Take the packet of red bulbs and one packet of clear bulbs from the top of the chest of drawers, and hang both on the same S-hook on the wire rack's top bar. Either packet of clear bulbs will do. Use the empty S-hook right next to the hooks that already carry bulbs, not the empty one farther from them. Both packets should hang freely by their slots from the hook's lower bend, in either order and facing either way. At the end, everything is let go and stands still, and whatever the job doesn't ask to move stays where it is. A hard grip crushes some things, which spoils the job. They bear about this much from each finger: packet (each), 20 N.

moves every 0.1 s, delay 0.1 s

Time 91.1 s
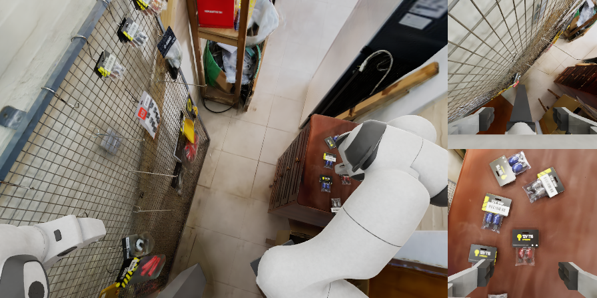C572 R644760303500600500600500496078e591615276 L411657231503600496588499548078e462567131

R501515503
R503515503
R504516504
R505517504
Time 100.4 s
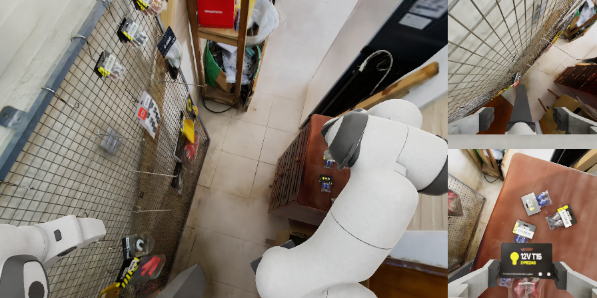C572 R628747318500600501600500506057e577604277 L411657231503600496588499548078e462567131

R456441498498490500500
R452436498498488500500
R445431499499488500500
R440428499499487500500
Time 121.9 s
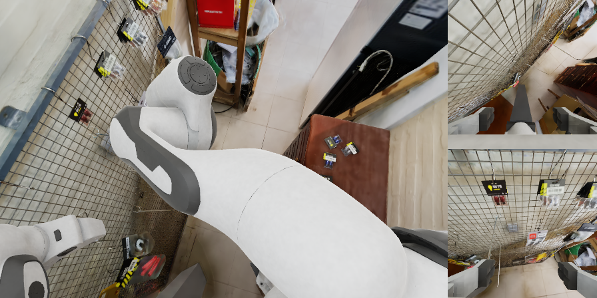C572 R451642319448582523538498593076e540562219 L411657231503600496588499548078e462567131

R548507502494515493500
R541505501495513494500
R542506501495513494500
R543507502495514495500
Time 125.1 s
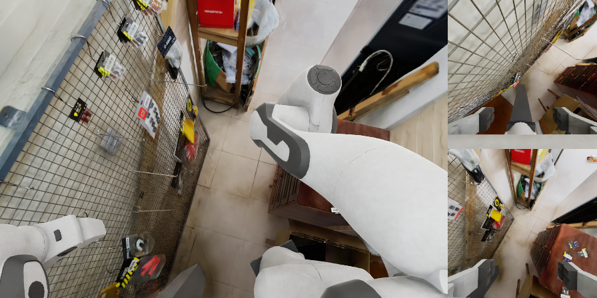C572 R547672329494598521598501520076e549561220 L411657231503600496588499548078e462567131

R542524515492514498500
R537521515493512498500
R538523515493512497500
R539524515493513498500
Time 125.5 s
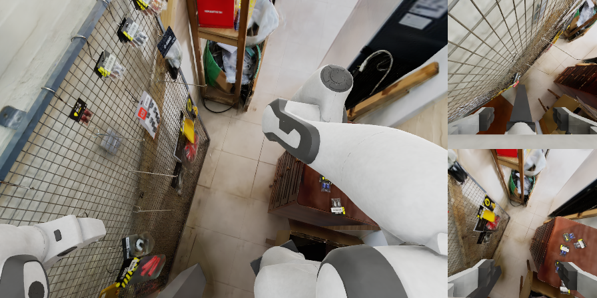C572 R557677331496598517600502509076e551562226 L411657231503600496588499548078e462567131

R543527515492514498500
R538523514493512498500
R539525514492513498500
R540526514492513498500
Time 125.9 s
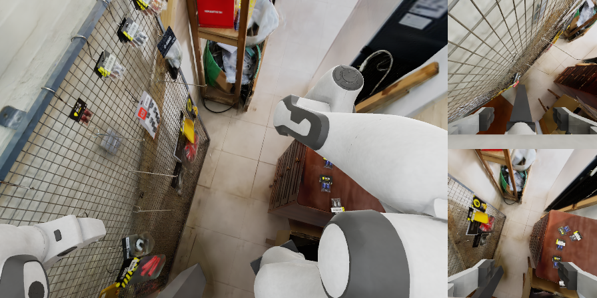C572 R568683332498599513600502498076e553564233 L411657231503600496588499548078e462567131

R543529513492514498500
R537525512492512498500
R538527512492513499500
R539528513493513499500
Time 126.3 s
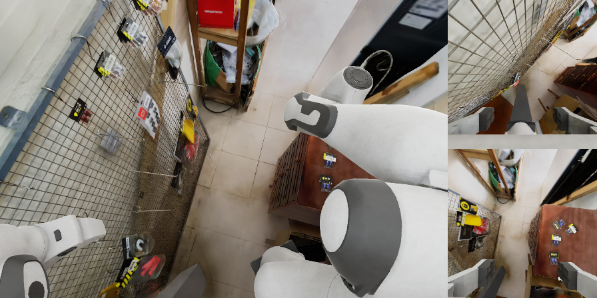C572 R578690333499600509599502486076e555567241 L411657231503600496588499548078e462567131

R543531513493515499500
R537527512494513500500
R537529512494513500500
R538531512495514500500
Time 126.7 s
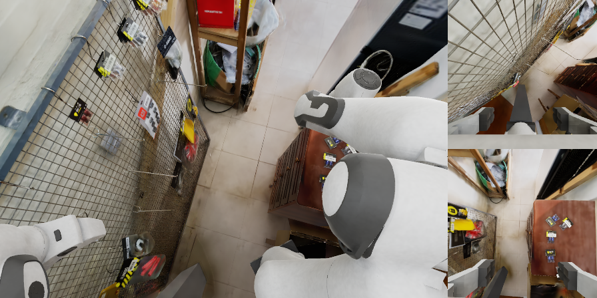C572 R588696334500600505597501476076e558570248 L411657231503600496588499548078e462567131

R541533512495515500500
R535529512495513500500
R537531512496513500500
R538533512497514500500
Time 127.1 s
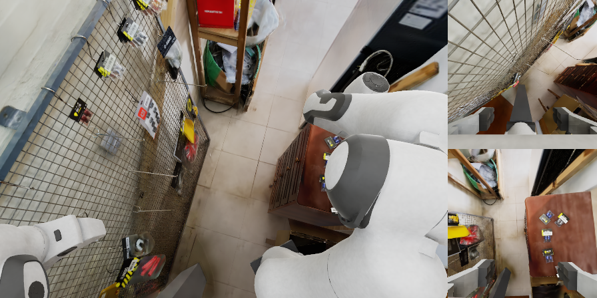C572 R598704335500600502594501465076e562575255 L411657231503600496588499548078e462567131

R541536512497515500500
R536532512498513499500
R537534512498513499500
R538535512499514498500
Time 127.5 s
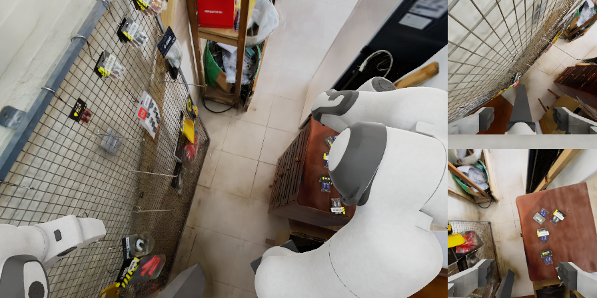C572 R607711335498600501589502454076e566580261 L411657231503600496588499548078e462567131

R541538512499515498500
R536534511499513498500
R537536510499513498500
R538538510499514498500
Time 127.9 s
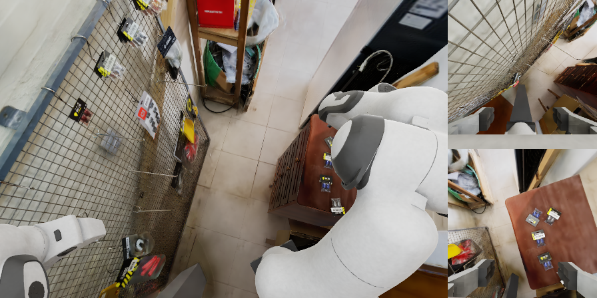C572 R616719335498600501583502444076e571587267 L411657231503600496588499548078e462567131

R541540510499515498500
R536536510499512498500
R537538510499513498500
R537539509499514498500
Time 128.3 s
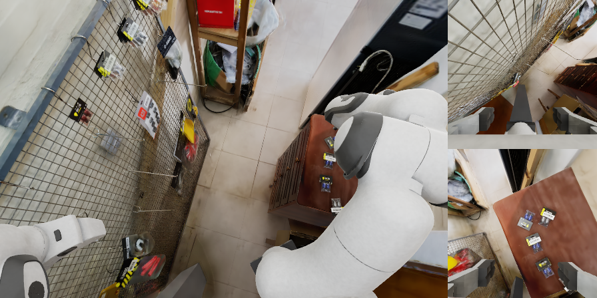C572 R625727335498600501576502435076e576594271 L411657231503600496588499548078e462567131

R539542509499515498500
R535537509499512498500
R536540508499512498500
R536541508499513498500
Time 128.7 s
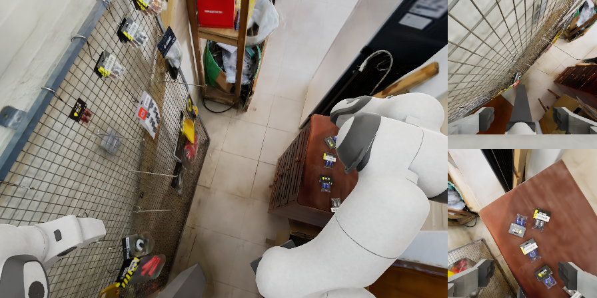C572 R634736335498600501568502427076e581602275 L411657231503600496588499548078e462567131

R538544507499514498500
R533539507499512498500
R532539506499512498500
R529536507499511498500
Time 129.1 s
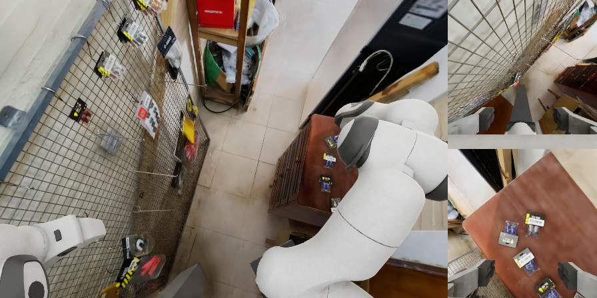C572 R642745335498600501559502419076e585611277 L411657231503600496588499548078e462567131

R527533507499510498500
R525530507499509498500
R522526507498508498500
R519523507498507498500
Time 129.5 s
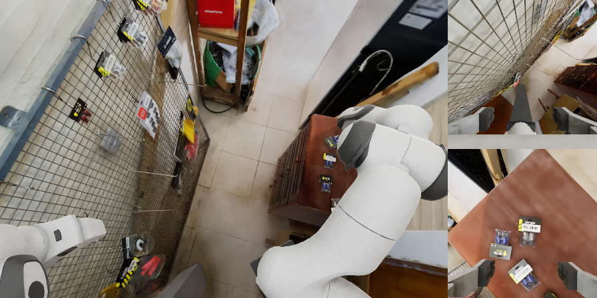C572 R647752334498600501553502415076e589618278 L411657231503600496588499548078e462567131

R516520506498506499500
R514518506498505499500
R513516505498504499500
R513516504498504500500
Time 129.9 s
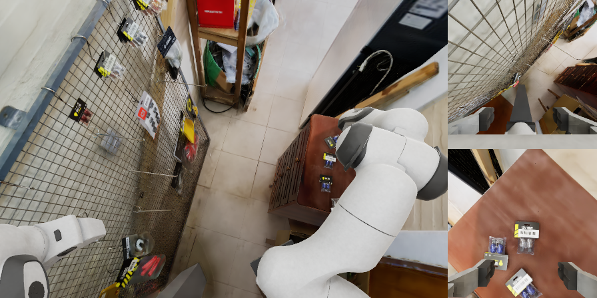C572 R650756335499600502549502413076e590623279 L411657231503600496588499548078e462567131

R513516504498504500500
R512514504498504500500
R509512504498503500500
R507510505498503500500
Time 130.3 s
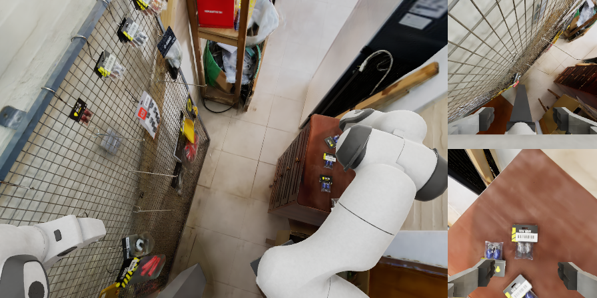C572 R653758334500600502546502411076e591626279 L411657231503600496588499548078e462567131

R505508505498502500500
R505507505498502500500
R505507504498502500500
R505507504
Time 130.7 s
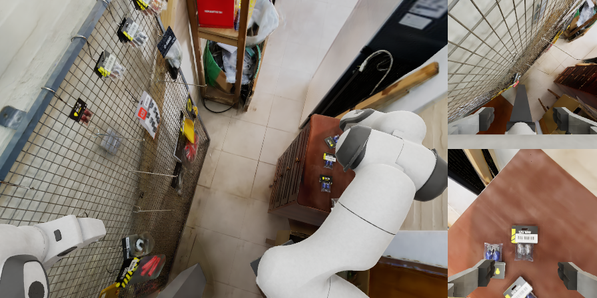C572 R653759335499600502546502411076e592627279 L411657231503600496588499548078e462567131

R504505503
R503503502
R501500502
R500498501
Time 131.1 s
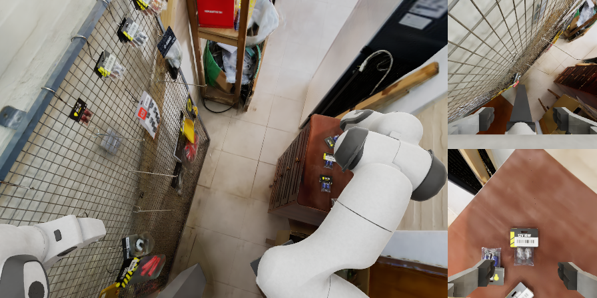C572 R654761335499600501544501410076e592630279 L411657231503600496588499548078e462567131

R499498500
R499498499
R499498498
R499499498
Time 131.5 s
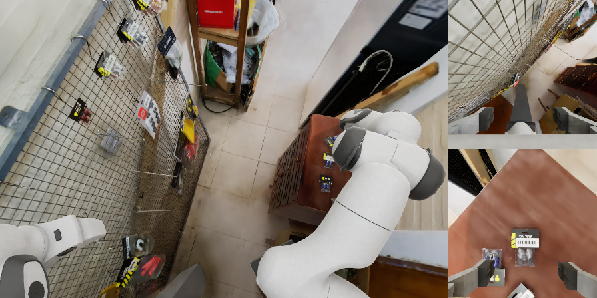C572 R654761336500600501544501410076e591630280 L411657231503600496588499548078e462567131

R499499498
R499499498
R499499498
R499499498
R499499498
R499499498
R499499498
R499498499
R499498499
R500498500
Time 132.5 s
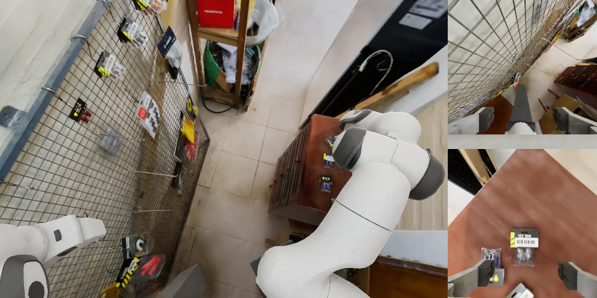C572 R654761336500600500544500410076e591630280 L411657231503600496588499548078e462567131

R500498500
R501500501
R502503501
R503506502
R504509502
R505512503
R506514504
R506514504
R507516505500499500500
R508517506
R509518507
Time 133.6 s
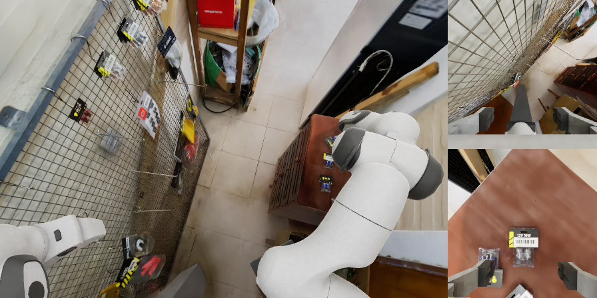C572 R654763335500600499545500411076e592631280 L411657231503600496588499548078e462567131

R510519507
R510519507
R510519507
R510520507
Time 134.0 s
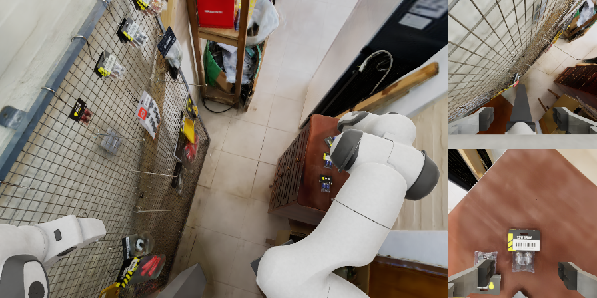C572 R655765336500600499545499411076e592634280 L411657231503600496588499548078e462567131

R510519507
R509520507
R508520506
R507520506
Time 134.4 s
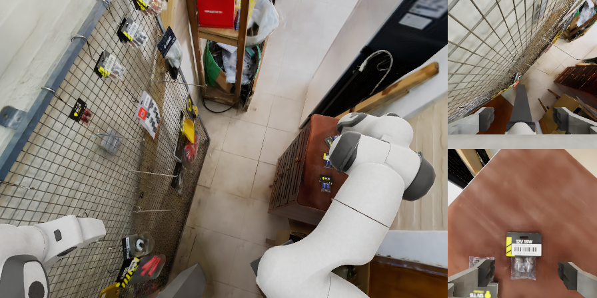C572 R655768336500600499545499411076e592638280 L411657231503600496588499548078e462567131

R507520506
R507519506
R507516506
R506516506
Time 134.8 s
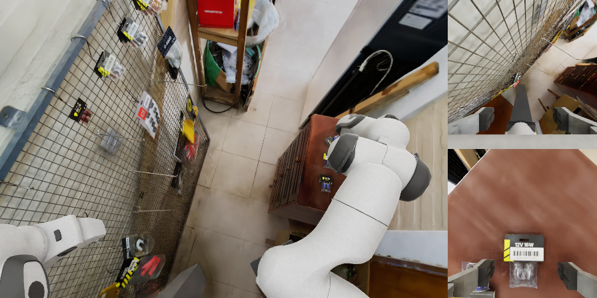C572 R656771336500600499545499411076e593641280 L411657231503600496588499548078e462567131

R506517505
R506517505
R506515505
R506512505
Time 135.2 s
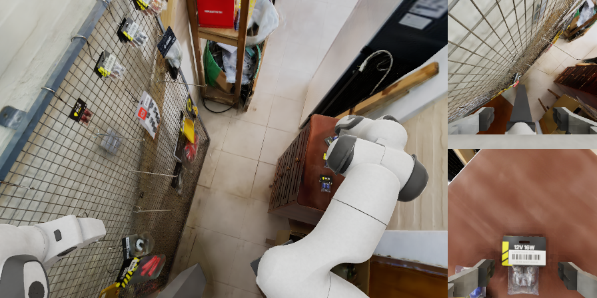C572 R656773336500600498545499411076e593643280 L411657231503600496588499548078e462567131

R506510506
R505509506
R505507506
R504505506
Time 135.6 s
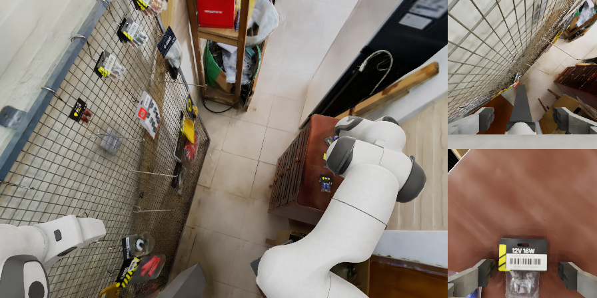C572 R656775336500600498545498411076e593645280 L411657231503600496588499548078e462567131

R502502506
R501499505
R500498503
R499498501
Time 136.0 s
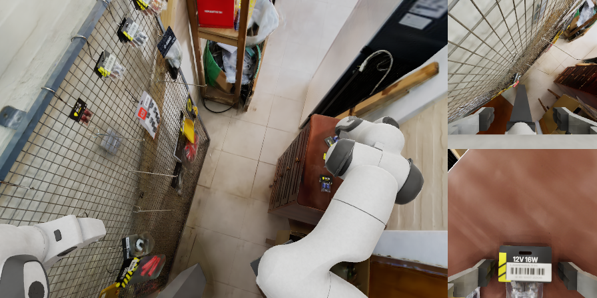C572 R657777337500600500545500411076e594647279 L411657231503600496588499548078e462567131

R499498499
R499499498
R499499498
R499499498
R499499498
R499499498
R499499498
R499499498
R499499498
R499499499
R499499499
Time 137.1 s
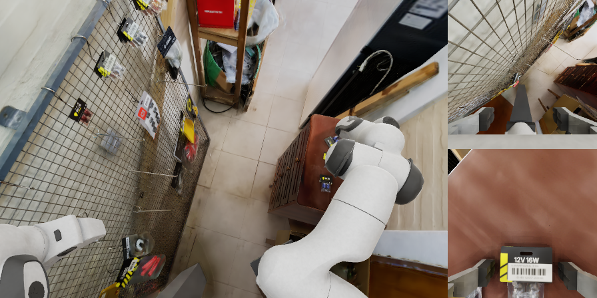C572 R657777338500600500545500411076e594647279 L411657231503600496588499548078e462567131

R499498500
R499498500
R499498500
R499498500
R499498500500500500479
R500498500500500499479
R500499500500500499492
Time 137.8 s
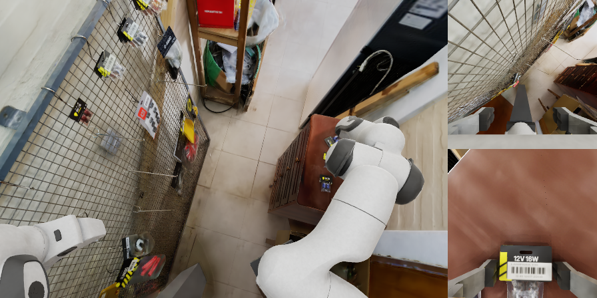C572 R657777337499600500545500411064e594647279 L411657231503600496588499548078e462567131

hold
hold
hold
hold
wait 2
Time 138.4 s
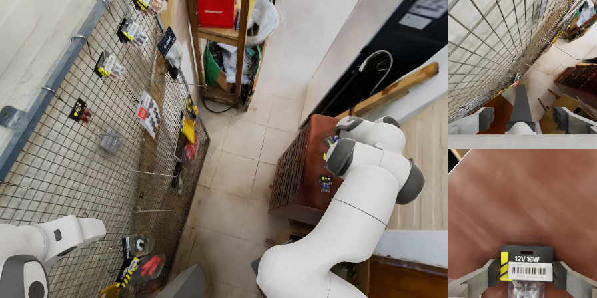C572 R657776337500600500545500411057e594647279 L411657231503600496588499548078e462567131

hold
R500493501
R501486500
R496474500
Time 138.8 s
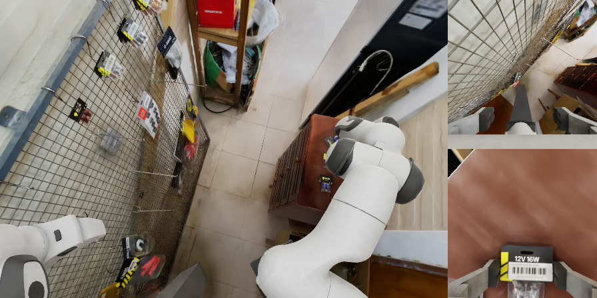C572 R657776337500600500545500411057e594647279 L411657231503600496588499548078e462567131

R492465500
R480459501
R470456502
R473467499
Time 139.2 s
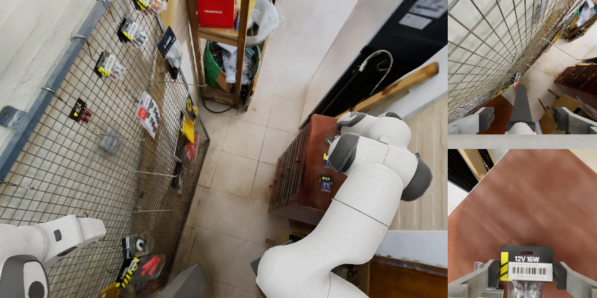C572 R655767339500600501545500411055e592638280 L411657231503600496588499548078e462567131

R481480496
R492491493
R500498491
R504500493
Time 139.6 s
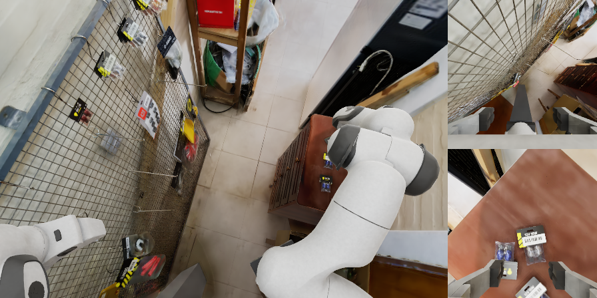C572 R648761340500600500546500411054e588630281 L411657231503600496588499548078e462567131

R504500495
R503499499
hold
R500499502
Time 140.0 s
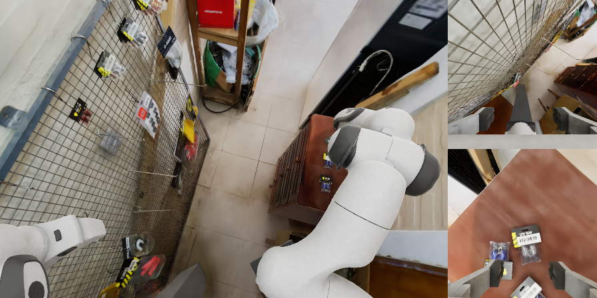C572 R649761338501600499545499411054e589629281 L411657231503600496588499548078e462567131

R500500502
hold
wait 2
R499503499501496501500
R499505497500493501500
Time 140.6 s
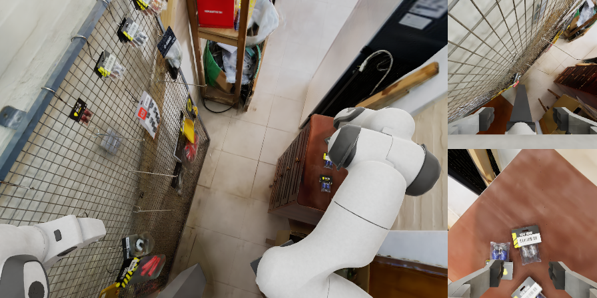C572 R649761339501600499545499411054e589629281 L411657231503600496588499548078e462567131

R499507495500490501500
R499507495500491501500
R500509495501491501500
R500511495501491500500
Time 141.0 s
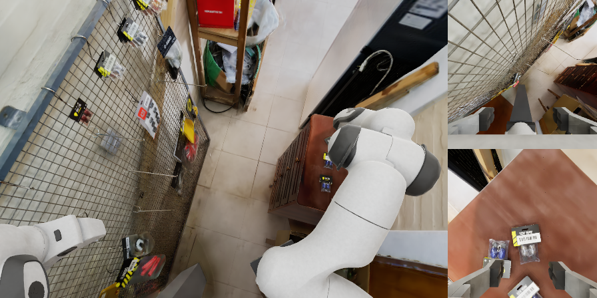C572 R649761338500600499549499413054e589629281 L411657231503600496588499548078e462567131

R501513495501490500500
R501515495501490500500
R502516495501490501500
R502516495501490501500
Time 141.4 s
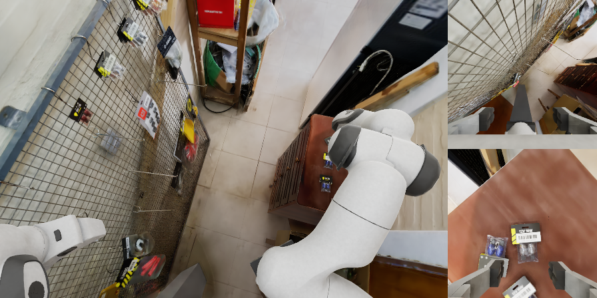C572 R648763336500600499556499417054e589629281 L411657231503600496588499548078e462567131

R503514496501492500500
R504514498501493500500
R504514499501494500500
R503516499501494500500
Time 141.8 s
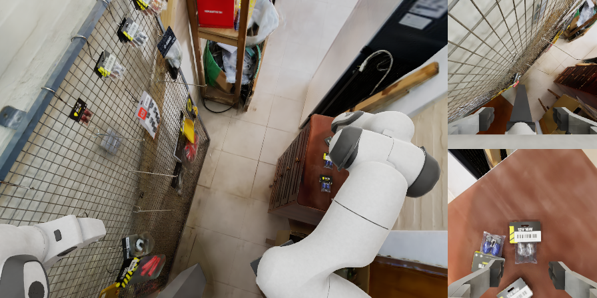C572 R648765335500600499560499420054e590631281 L411657231503600496588499548078e462567131

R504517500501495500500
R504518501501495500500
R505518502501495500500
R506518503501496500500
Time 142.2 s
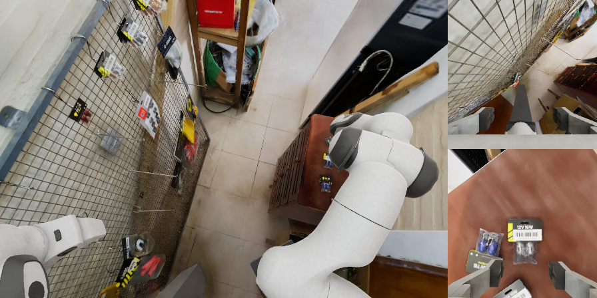C572 R647767334500600499561499421054e590632281 L411657231503600496588499548078e462567131

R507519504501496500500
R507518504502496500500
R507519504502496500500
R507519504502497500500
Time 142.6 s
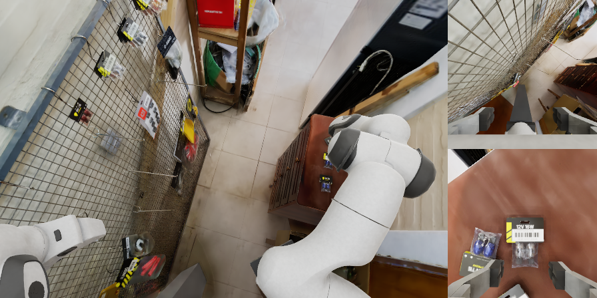C572 R647770334500600499562499421054e590634281 L411657231503600496588499548078e462567131

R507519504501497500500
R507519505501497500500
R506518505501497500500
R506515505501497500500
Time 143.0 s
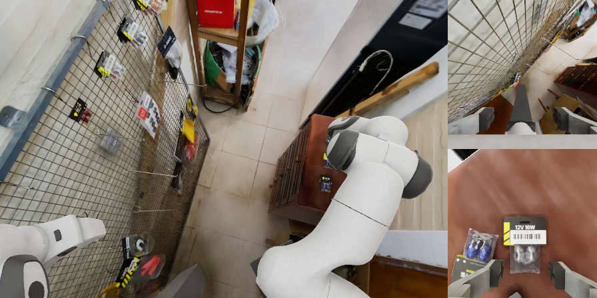C572 R647773334500600499562499421054e591637281 L411657231503600496588499548078e462567131

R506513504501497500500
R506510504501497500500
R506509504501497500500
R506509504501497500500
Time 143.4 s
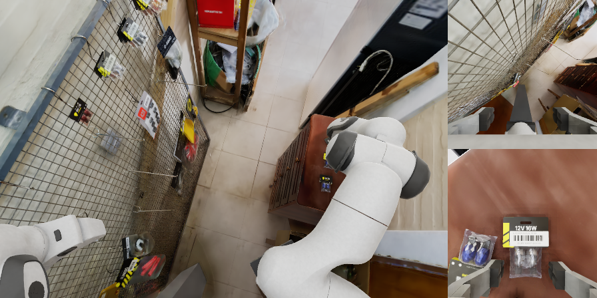C572 R647774334500600499562499422054e591638281 L411657231503600496588499548078e462567131

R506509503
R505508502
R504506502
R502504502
